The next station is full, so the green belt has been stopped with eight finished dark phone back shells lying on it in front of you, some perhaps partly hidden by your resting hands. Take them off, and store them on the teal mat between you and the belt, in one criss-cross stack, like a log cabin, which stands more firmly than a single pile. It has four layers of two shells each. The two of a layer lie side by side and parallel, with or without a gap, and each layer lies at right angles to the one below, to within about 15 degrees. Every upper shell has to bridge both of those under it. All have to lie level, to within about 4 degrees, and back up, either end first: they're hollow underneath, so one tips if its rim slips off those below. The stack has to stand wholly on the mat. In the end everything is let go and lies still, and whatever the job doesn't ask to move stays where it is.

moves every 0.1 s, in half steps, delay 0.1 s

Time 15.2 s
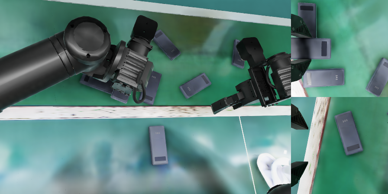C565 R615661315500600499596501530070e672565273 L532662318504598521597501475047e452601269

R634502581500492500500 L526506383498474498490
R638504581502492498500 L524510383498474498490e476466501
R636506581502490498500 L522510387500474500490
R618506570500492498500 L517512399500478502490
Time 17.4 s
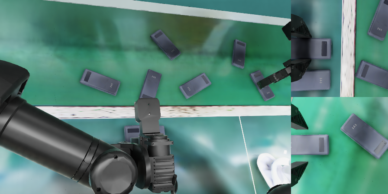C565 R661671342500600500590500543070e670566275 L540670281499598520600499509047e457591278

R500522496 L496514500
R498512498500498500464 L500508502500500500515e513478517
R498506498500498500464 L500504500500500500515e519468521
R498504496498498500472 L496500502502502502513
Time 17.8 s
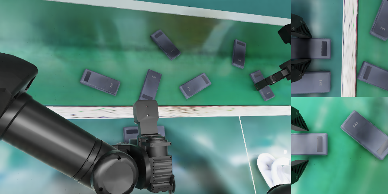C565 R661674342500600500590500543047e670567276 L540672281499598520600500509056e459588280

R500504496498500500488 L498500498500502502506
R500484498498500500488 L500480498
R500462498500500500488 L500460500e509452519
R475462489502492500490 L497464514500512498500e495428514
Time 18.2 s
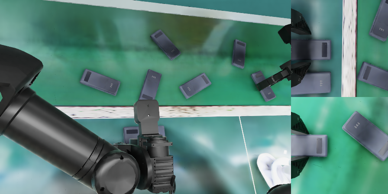C565 R661671341500600499590501544047e670566275 L540669280498598519600500509061e459582282

R451472475502486500490 L491478526500524498500
R414476451500474500490 L478482539498538502509
R393472440500468500490 L473480551498550502509
R379472432500464502490 L473476565500552502507
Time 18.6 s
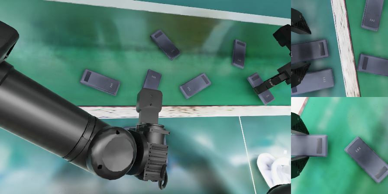C565 R646666332501600499582500557047e673564272 L537665285504599516598499481067e454568281

R383474432500462502490 L469480564498552504500
R385478432500462502490 L469486562498552504500
R385482434502464502490 L467488564498552504500
R383486432500464500490 L467490560498552506500
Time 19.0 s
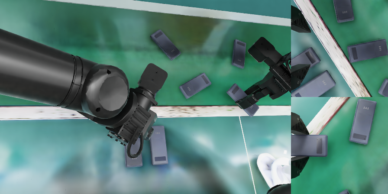C565 R626663319500600499568500574047e672563273 L533663294508599511585499448069e452556279

R381488432500462500490 L469490560498552506500e521482511
R382492430500462500490 L473492559498552506500e523496513
R386496428500464500490 L477496555498552504500
R386498428500462500490 L477498551498554506500
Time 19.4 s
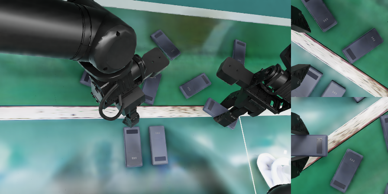C565 R600660303501600500545500589047e662563283 L526662307508600505554500416069e457552281

R386500428500462502490 L475500551498552506500
R384504426498462502490 L477502549498552506500
R386506424498462500490 L476504545498552506500
R386508426500462498490 L476508545500554506500
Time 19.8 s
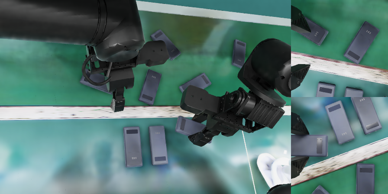C565 R580661291500600500524500597047e647563294 L522662316506600501521500402069e461551283

R386510426500464500490 L472510547500554508500
R397512433500468500490 L472512539500548508500e510502505
R409512439500470500490 L472512537500540506500e504508504
R434508458498478500490 L483512523498528504500
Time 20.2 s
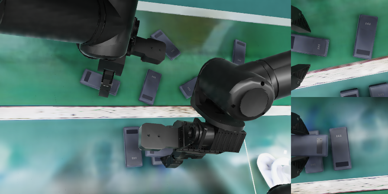C565 R556663276500600500497500600047e622565302 L517664326501600500480500402069e464549284

R453506472498486500490 L485508517500518504500
R477502489500494500490e474516501 L494504508500510502500
R490500495e492514500 L496502502
R496500498
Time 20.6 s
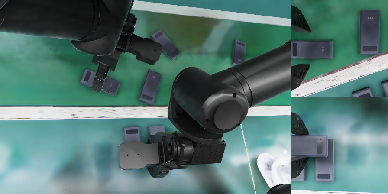C565 R551664272501600500491500600047e612567303 L515665328500600500472500404069e465550285

hold
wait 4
R498512500 L500516498
R498524500 L498534496
R500528498 L498542492
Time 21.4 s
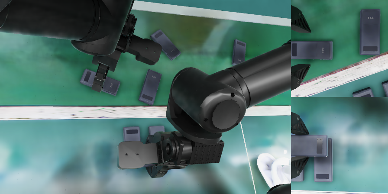C565 R550665273500600500492500600047e612568303 L515667328500600500472500404069e465551285

R500526496 L498538494
R500520496 L500528498
R500516498e504524496 L500520498
R500508498500500500516e504522496 L500512500500500498465
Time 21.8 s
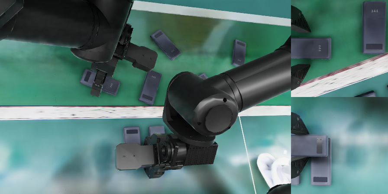C565 R550670272501600500491500600047e612572303 L515673327499600500472500404069e466554286

R500504498500500500516 L500506500500500498465
R500502500500500500514 L498504500500500500471
R500502502500500500506 L500502500500500500487
R500480502 L500482500500500500487
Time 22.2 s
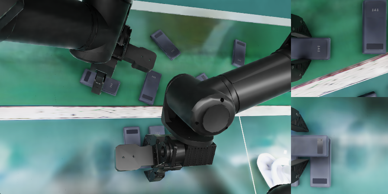C565 R550670272501600500491500600062e612574302 L515674328500600500471500404047e465554286

R500460500 L500462500500500500487
R529466516502512502500 L508462494502496500490
R559482525502522504500 L517474487
R604488542500540504508 L529478474500494500490
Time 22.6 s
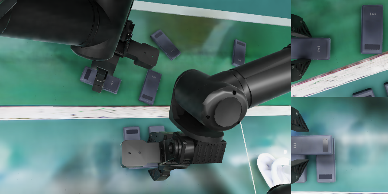C565 R556665274499600500499500600062e623571300 L516668326500600500473500404047e465551285

R631486551500550506508 L536474468500490500490e498496498
R641488564502556506507e690498422 L540474464502490498490e498500500
R633488567502556506500 L542478462500490498490
R624490575502556506500 L540482462500490498490
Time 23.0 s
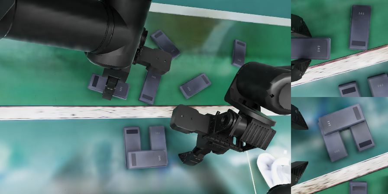C565 R582662286496600501536501593070e653569289 L522664319499600500481499402047e465550285

R620490580504556504500 L542484464500492498490
R613492590506556504500 L538488462500492500490
R607494596506556504500 L540488464500490500490
R601496603506558504500 L540492462500490498490
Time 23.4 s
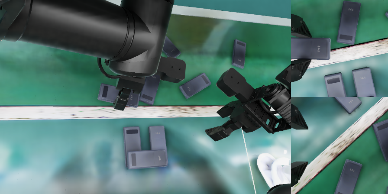C565 R602661301494600505565501576070e671567274 L528661313499600500488500401047e468551286

R594498609506558504500 L540494464500492498490
R588498615506556502500 L540498462500492500490
R582500616506556502500 L540500462500490500490e519534513
R573502626508556502500e489516517 L540502462500490500490e519534511
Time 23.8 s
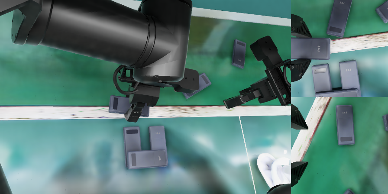C565 R620661322494599511590500545070e676567268 L536661305499600500495500400047e472554288

R569506630508554502500e478520531 L540504464500490498490
R557512631506554502500 L540506464500490498490
R555512637506556500500 L536508464500490500490
R543510630506550498500 L534510468500492500490e532500508
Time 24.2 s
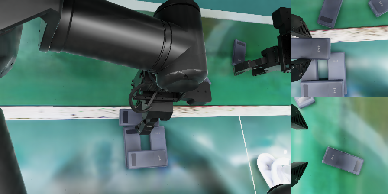C565 R634662349498598517600501506070e670569274 L543662297500600500503500400047e476560290

R536512618504544498500 L529510474500492500490e528492505
R522510585502530500500 L515508487502494500490
R515506559502520498500 L511506491500496500490
R509504526502510498500e477514515 L504504492
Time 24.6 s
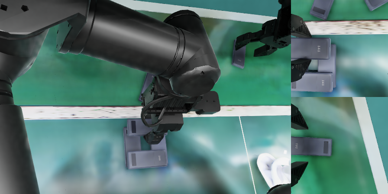C565 R641664371504598520598500478070e659572286 L549663292500600500508500400047e481560292

R500502508e494512502 L502502498
hold
hold
hold
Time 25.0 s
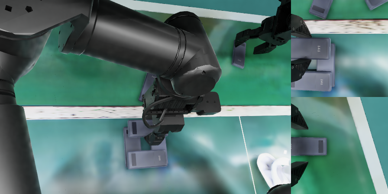C565 R640664372505598520597500477070e657574287 L549663292500600500509500400047e482561292

hold
R504516498 L500512496
R504534496 L500524496
R502542494 L500530496
R500540496 L500526496
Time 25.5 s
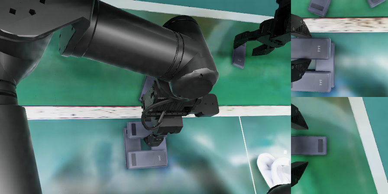C565 R641668372505598521597500477070e657575287 L549666292500600500509500400047e482562292

R500528498 L500520498
R500520498 L500514500
R500512500500502500464 L500508500500500500515
R498506500500502500464 L500504500500500500515
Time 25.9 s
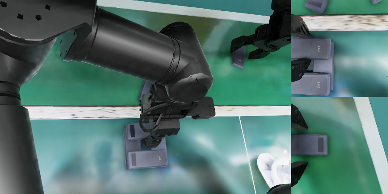C565 R641673372505598520597500476063e656577287 L549670292500600500509500400048e482564292

R498504500500500500472 L500502500500500500513
R498502500500500500488 L500500500500500500506
R498482500500500502488 L500480498
R498462500500500502488 L500460498
